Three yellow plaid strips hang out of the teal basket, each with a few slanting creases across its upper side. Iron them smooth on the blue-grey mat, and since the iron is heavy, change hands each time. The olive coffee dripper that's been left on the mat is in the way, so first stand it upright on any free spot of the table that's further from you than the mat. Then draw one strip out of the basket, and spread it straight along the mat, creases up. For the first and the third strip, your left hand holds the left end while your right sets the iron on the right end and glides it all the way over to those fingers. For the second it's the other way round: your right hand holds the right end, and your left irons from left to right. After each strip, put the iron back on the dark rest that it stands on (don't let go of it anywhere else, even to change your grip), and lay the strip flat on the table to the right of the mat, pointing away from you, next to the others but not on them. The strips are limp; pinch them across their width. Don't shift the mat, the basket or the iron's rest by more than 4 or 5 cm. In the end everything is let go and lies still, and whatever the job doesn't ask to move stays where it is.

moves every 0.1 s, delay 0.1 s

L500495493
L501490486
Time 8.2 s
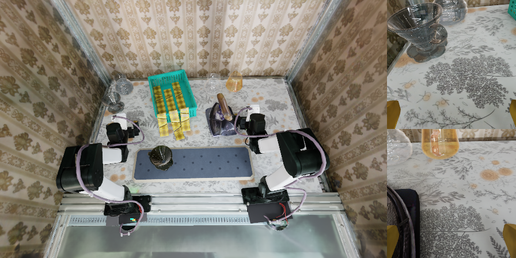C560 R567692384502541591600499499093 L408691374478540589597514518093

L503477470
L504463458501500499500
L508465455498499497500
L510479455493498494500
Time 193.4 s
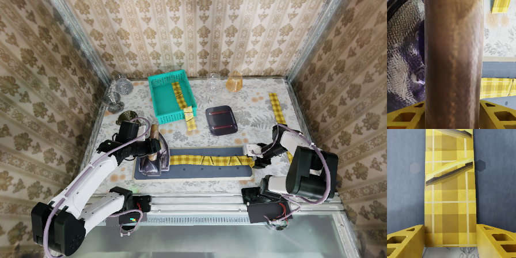C560 R566705325451587499499500600044 L456683334542583537588452506036

L509513483489505496490
L506512485490504497490
L503511485491503498490
L501510487492502499490
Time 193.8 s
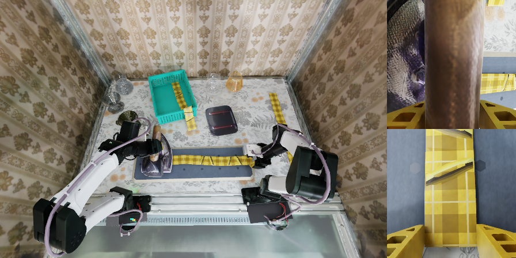C560 R566705325451587499499500600044 L458684333547582532586449505036

L499509488494501501490
L499509489494500501490
L498508489494500501490
L499508489494500500490
L500507489494500499490
L503504489493500497490
L506502489493500495490
L514500488493500493490
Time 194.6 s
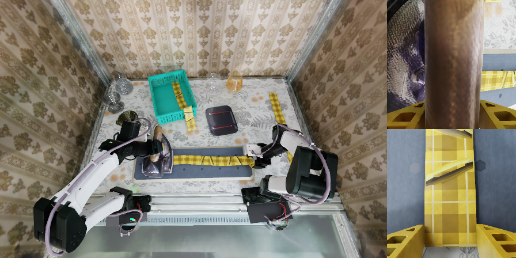C560 R566705325451587499499500600044 L459684333548582532586449503036

L521498488493500492490
L531498488493500492490
L538497489493499492490
L541497493494497492490
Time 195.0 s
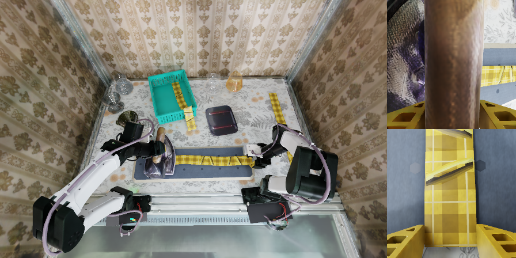C560 R566705325451587499499500600044 L464684330550582529586448500036

L543496498495495492490
L543496500495494493490
L543496502496493494490
L542496504497493495490
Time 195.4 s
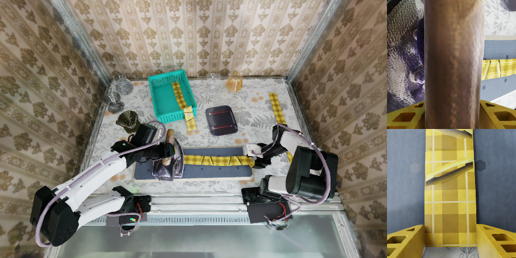C560 R566705325451587499499500600044 L476684328553581526584445500036

L541496505498493496490
L541496507499493497490
L541496508500493498490
L541495508500493498490
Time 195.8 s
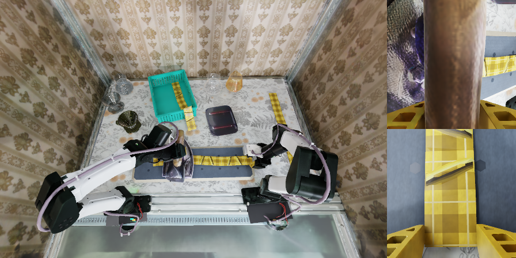C560 R566705325451587499499500600044 L488684327554581524583444501036

L500500500500500500490
L500500500500500500490
L492501499
L493501501
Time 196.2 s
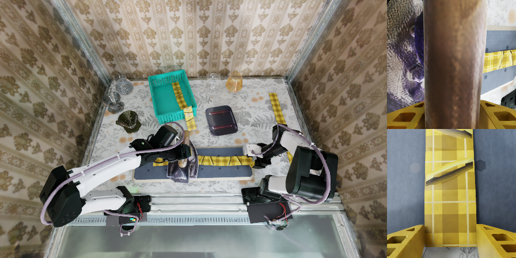C560 R566705325451587499499500600044 L491684326556580521582443498036

L492501502500497501490
L492501503501496501490
L493500504501495501490
L494500506501494501490
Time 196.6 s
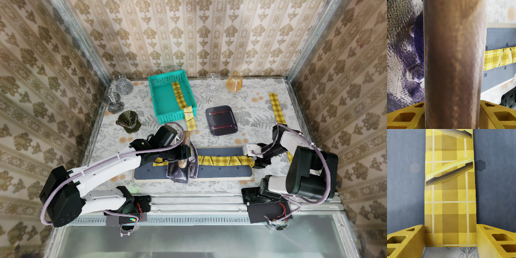C560 R566705325451587499499500600044 L491684325557580520582442497036

L497499510501491501490
L500498514501489500490
L507497517501487499490
L513496521502485498490
L523496520502485498490
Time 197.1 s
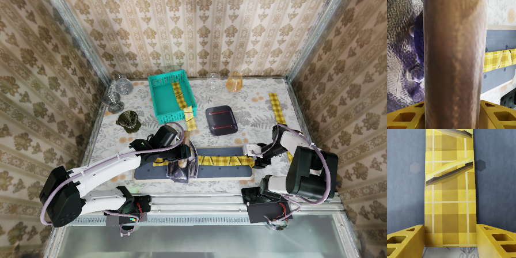C560 R566705325451587499499500600044 L491684326556580522582442501036

L532495520503487499490
L539495519504489499490
L542495517504491499490
L542494514505492499490
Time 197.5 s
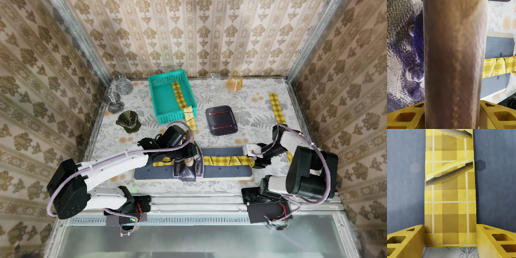C560 R566705325451587499499500600044 L500684328555580524581442505036

L541494513505493499490
L542494512505493499490
L542494512505493499490
L544494512505494499490
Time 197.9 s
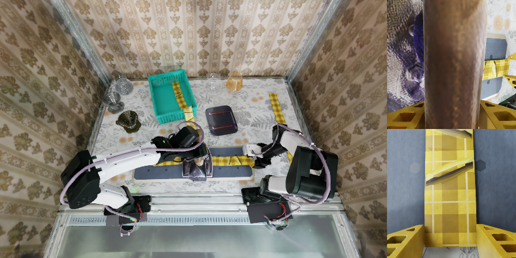C560 R566705325451587499499500600044 L510684328554580524582443507036

L544494511506494499490
L543493511506494499490
L543493510506494499490
L543493511506494499490
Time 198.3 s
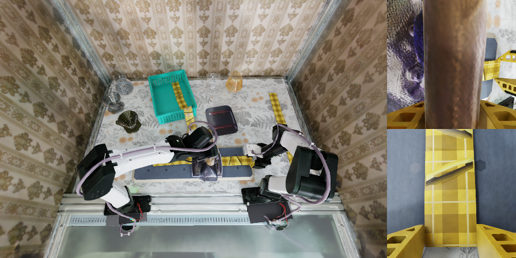C560 R566705325451587499499500600044 L522684328555580524582443506036

L543493510506494499490
L543492510506494500490
L543491509506494499490
R499500502 L541488509506494499490
